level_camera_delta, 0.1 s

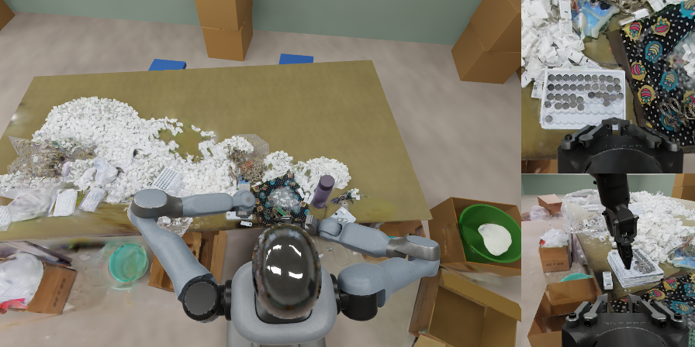R 16 1268 462, -88 40 25, 27 0 96, 28. L -89 1279 517, 0 98 22, 100 0 -2, 10. Camera 1325, -2 86 50, 100 2 0

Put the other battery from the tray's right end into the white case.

R500500500500500500501 L499500483500501500494
